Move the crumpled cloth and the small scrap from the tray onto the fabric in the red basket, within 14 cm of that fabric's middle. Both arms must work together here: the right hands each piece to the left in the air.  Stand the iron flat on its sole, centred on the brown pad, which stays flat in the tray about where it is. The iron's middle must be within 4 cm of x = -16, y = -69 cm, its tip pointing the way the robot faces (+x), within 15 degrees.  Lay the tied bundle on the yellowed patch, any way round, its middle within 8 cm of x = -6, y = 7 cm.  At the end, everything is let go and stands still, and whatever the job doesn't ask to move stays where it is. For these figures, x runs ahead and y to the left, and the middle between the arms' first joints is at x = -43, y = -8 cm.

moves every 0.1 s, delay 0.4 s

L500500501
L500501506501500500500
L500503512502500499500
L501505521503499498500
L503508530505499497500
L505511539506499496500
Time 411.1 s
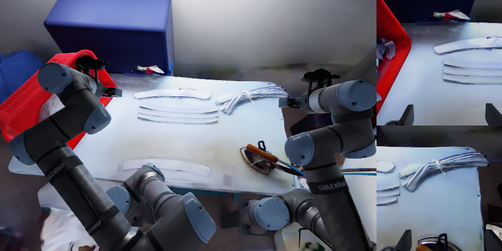C563 R605670359501588548600500497088 L423669369504587549600499494087

L509513546508499495500
L513516553509500494500
L519519558510500493500
L526522561510500492500
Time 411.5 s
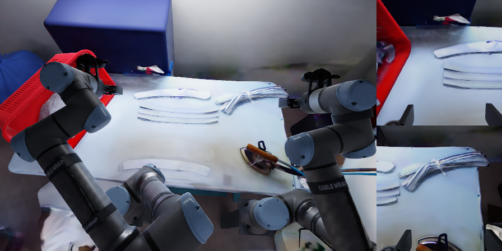C563 R605670359501588548600500497088 L423670374505586551600498495087

L534525563511500490500
L543528563511501489500
L553530562512502487500
L562532558512502485500
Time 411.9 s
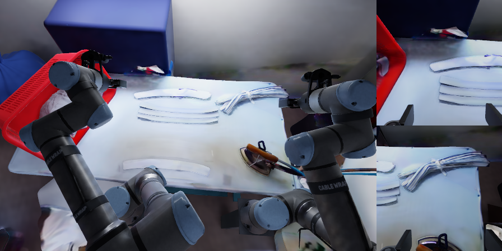C563 R605670359501588548600500497088 L426674386508582557600494495087

L571534552512503484500
L579536545511504482500
L587537536510505481500
L593537526509506481500
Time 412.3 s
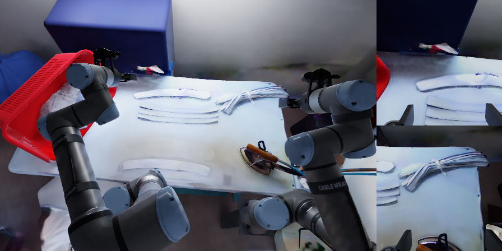C563 R605670359501588548600500497088 L435680401515575564599486493087

L597537516508507480500
L600536505507508480500
L601535494506509479500
L600534484505509479500
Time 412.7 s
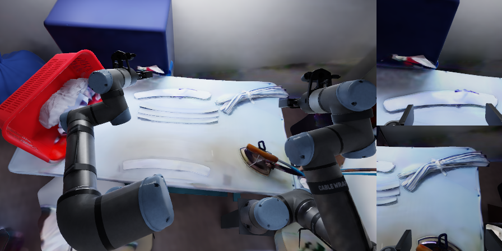C563 R605670359501588548600500497088 L453688413527565571596473488087

L598532474504510479500
L594530466503510480500
L589528459502511481500
L582525454501511482500
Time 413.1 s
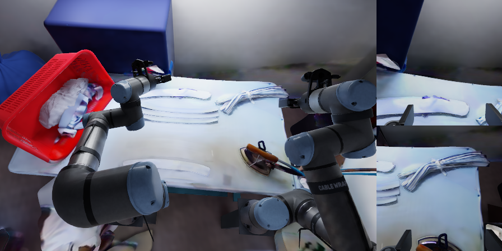C563 R605670359501588548600500497088 L476697416542555573589458480087

L575523452500510483500
L567520451499510484500
L558517452499509486500
L550514455498508488500
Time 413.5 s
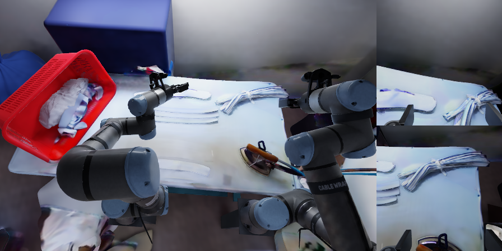C563 R605670359501588548600500497088 L499704410556544570579445472087

L541511460498507490500
L532509467499506492500
L522506476499504494500
L514504484499503496500
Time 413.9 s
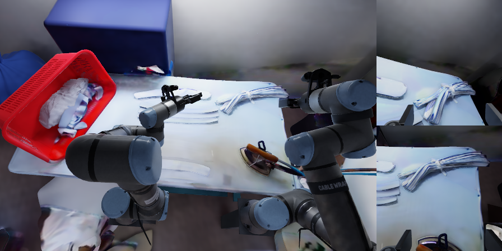C563 R605670359501588548600500497088 L516709398567536565568435466087

L508503491
L504502495
L502501498
L501501499
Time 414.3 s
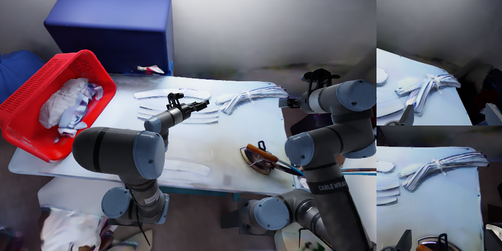C563 R605670359501588548600500497088 L524711390572532561561430463087

hold
hold
hold
R502502500
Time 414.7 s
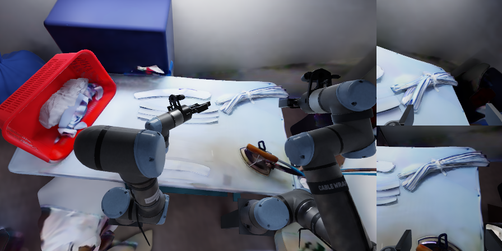C563 R605670359501588548600500497088 L525712389574531560560429463087

R508509502498499498500
R517521503497498496500
R528535504494497494500
R541550503492496492500
R553564499489495490500
R565577493486494489500
R575588485484492490500
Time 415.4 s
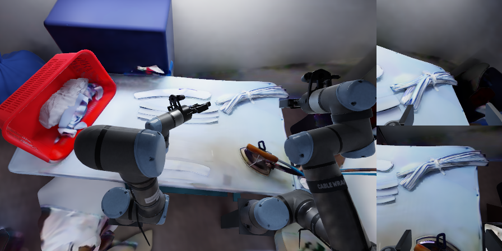C563 R607672359502588547600499498088 L526712389574531560560429463087

R582597474482491491500
R564576476486493494500
R566581465485492495500
R567585453485492496500
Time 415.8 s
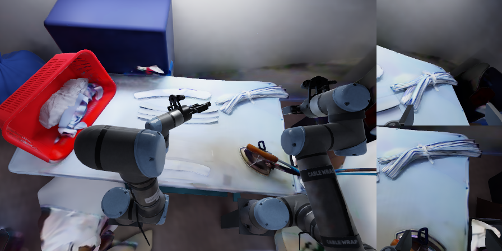C563 R618686359508591540600491502088 L526712389574531560560429463087

R571595439483491498500
R556576448486492499500
R553579438486492501500
R548579429486491503500
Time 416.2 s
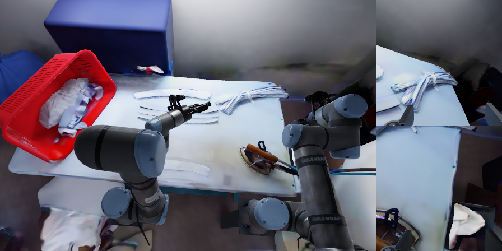C563 R636706354512595528598485510088 L526712389574531560560429463087

R544584418486491504500
R538584411487490506500
R529580409488491507500
R520571413490492507500
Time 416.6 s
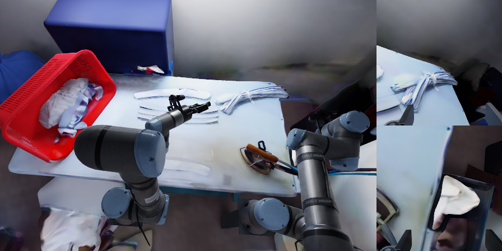C563 R651726341512598516597485519088 L526712389574531560560429463087

R512561423492493507500
R506548436494494506500
R502535453496495505500
R500522470498497504500
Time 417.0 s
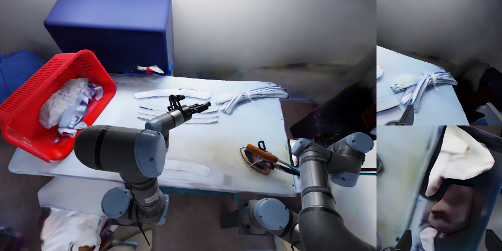C563 R661746321507600506596492528088 L526712389574531560560429463087

R500513483499498502500
R500506491
R500503495
R500502498
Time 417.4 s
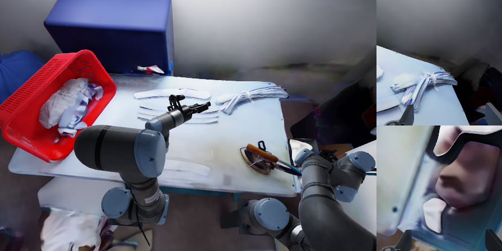C563 R664759304501600501594498533088 L526712389574531560560429463087

R499501499
hold
hold
hold
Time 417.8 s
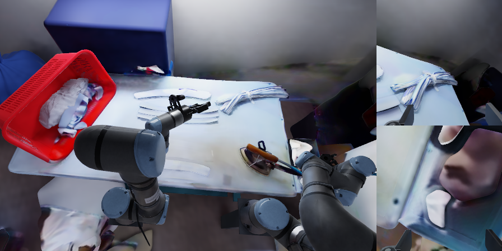C563 R664761301500600500594500534088 L526712389574531560560429463087

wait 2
R500501501500500500490
R500503501500500500490
R500505501500500500475
R500508501500500500475
R500510501500500500463
R500511501500500500469
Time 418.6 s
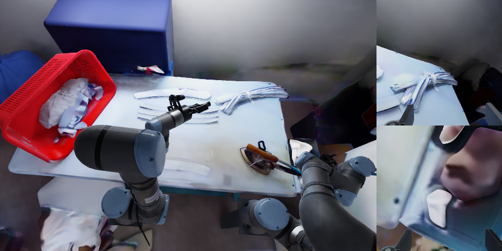C563 R663761301500600500594500534088 L526712389574531560560429463087

R500511501500499500460
R500511500500499500469
R500509500500499500475
R500508500500499500476
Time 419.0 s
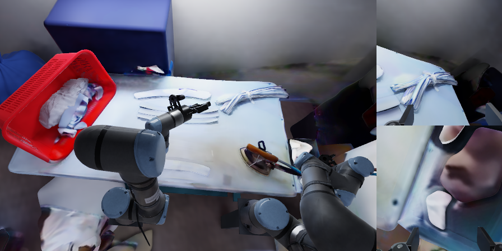C563 R663763302500600500594500534067 L526712389574531560560429463087

R500508500500500500482
R500508500500500500491
R500508500500500501491
R500507500500500501495
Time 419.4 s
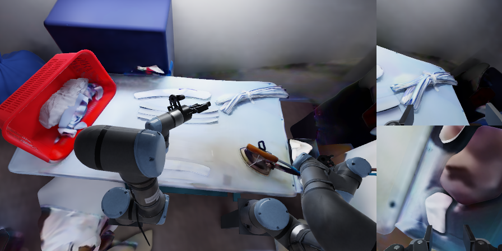C563 R663765302500600500594500535036 L526712389574531560560429463087

R500507500
R500506500
R500506499
R500505499
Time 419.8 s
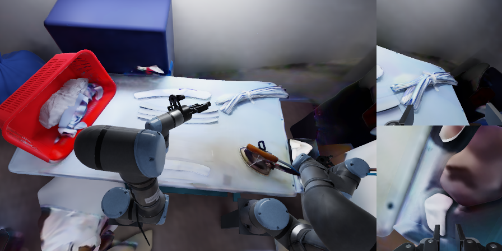C563 R663767302500600500594500535022 L526712389574531560560429463087

R500505499
R500505499
R500505500
R500505500
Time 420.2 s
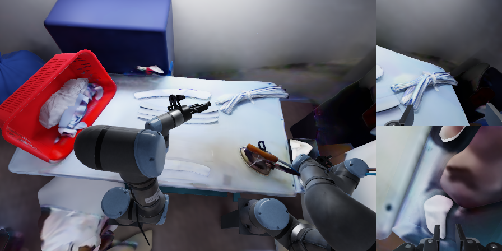C563 R663768302500600500594500535023 L526712389574531560560429463087

R500505500
R500504500
R500504500
R500504500
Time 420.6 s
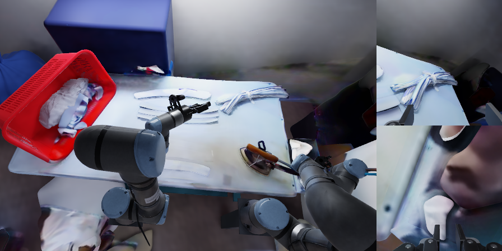C563 R663769302500600500594500535023 L526712389574531560560429463087

R500504499
R500503499
R500502499
hold
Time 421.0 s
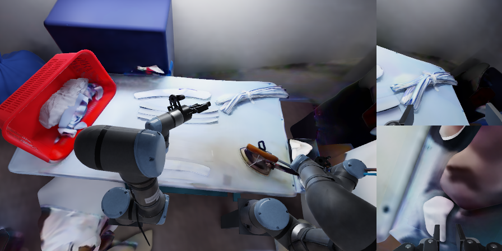C563 R663770302500600500594500535023 L526712389574531560560429463087

hold
hold
hold
hold
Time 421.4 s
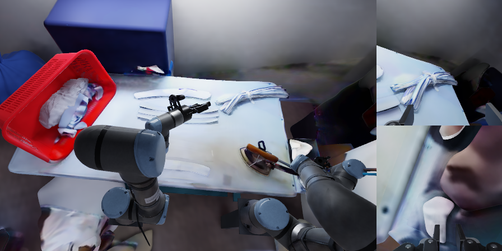C563 R663771302500600500594500535023 L526712389574531560560429463087

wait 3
R500500501500500500477
R500500501500500500477
R500500501500500500477
hold
R500494501500500499484
R500487500500500499492
R500470500500500499492
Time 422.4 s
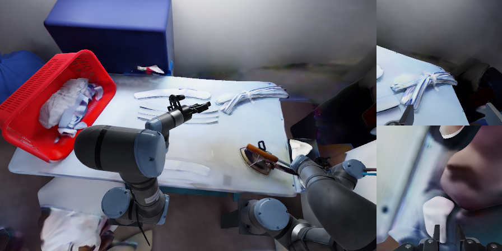C563 R663771302499600500594500535019 L526712389574531560560429463087

R501453500500500500492
R501440500
R500432500
R500428500
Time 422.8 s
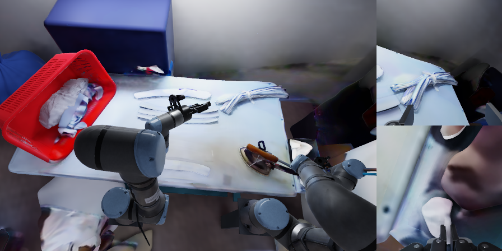C563 R663770302500600500594500535008 L526712389574531560560429463087

R500426499
R500443499
R500460499
R500477499
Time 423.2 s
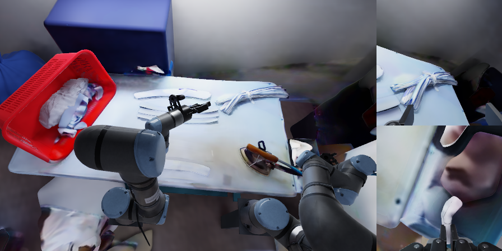C563 R663757302500600500594500535008 L526712389574531560560429463087

R500488499
R500494499
R500496500
R500498500
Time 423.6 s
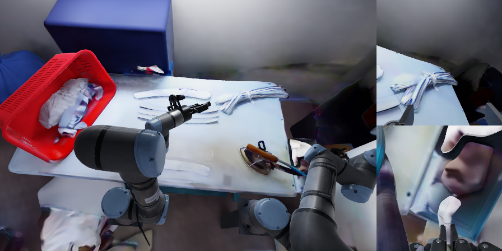C563 R663743302499600500594501535008 L526712389574531560560429463087

hold
hold
hold
hold
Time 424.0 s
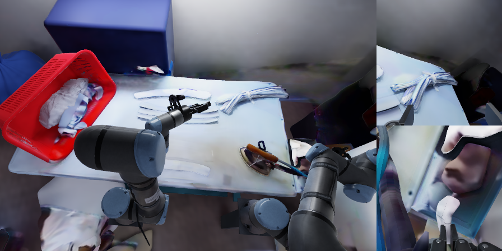C563 R663741302499600500594501535008 L526712389574531560560429463087

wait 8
R499498505500498500492
R496493522500491502492
R490486547500481504492
R481477578501468508492
R466468608501455511492
R469473592501462510492
R451468610501453512492
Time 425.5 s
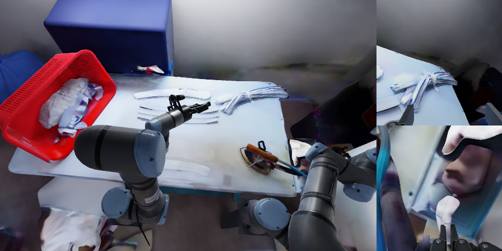C563 R663741303499600500593501538008 L526712389574531560560429463087

R429464625502445514492
R438471602501455512492
R412467617502446515492
R431475586501460511492
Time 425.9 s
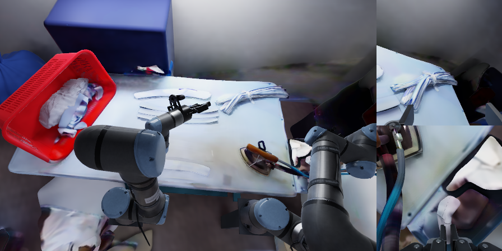C563 R657735324491600499577507564008 L526712389574531560560429463087

R402471599501450514492
R422478574501462511492
R389473586501451515492
R411480564501462512492
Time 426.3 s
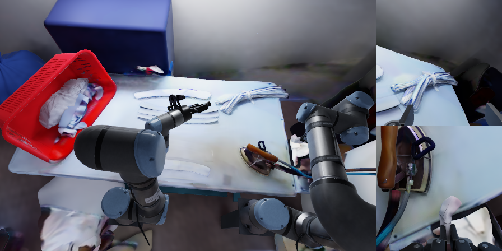C563 R641727351482598494544513589008 L526712389574531560560429463087

R378476572501452515492
R404482553500463512492
R372478556500455515492
R400484540500466512492
